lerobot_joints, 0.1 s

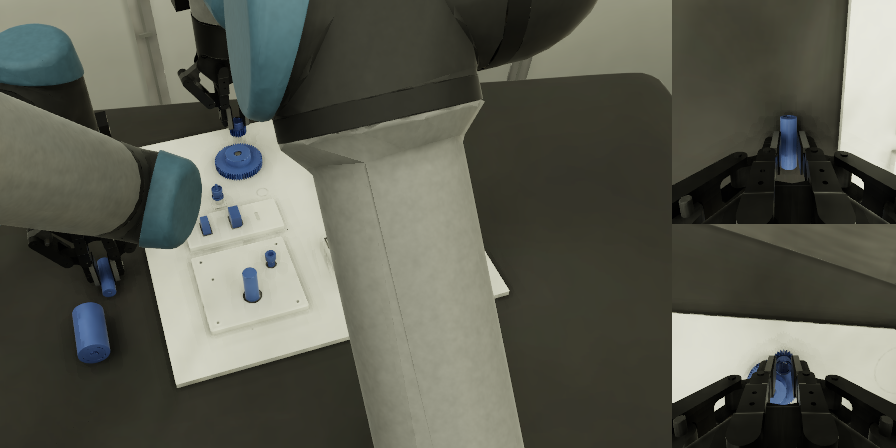R joints -171 -49 76 -118 -90 -4, 698 -7 61, 0 0 -100, 22 -97 0, 14. L joints -205 -72 122 -140 -90 -34, 491 165 25, 0 0 -100, 15 -99 0, 14. Camera -126 4 716, 67 -12 -73, -17 -98 0
{"right_j1.pos": -171.0, "right_j2.pos": -48.8, "right_j3.pos": 76.5, "right_j4.pos": -117.6, "right_j5.pos": -90.0, "right_j6.pos": -4.1, "right_grip.pos": 17, "left_j1.pos": -205.4, "left_j2.pos": -72.2, "left_j3.pos": 122.5, "left_j4.pos": -140.3, "left_j5.pos": -90.0, "left_j6.pos": -34.1, "left_grip.pos": 17}

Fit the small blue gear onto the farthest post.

{"right_j1.pos": -171.0, "right_j2.pos": -48.5, "right_j3.pos": 76.6, "right_j4.pos": -118.0, "right_j5.pos": -90.0, "right_j6.pos": -4.2, "right_grip.pos": 0, "left_j1.pos": -205.4, "left_j2.pos": -72.2, "left_j3.pos": 122.5, "left_j4.pos": -140.3, "left_j5.pos": -90.0, "left_j6.pos": -34.1, "left_grip.pos": 0}
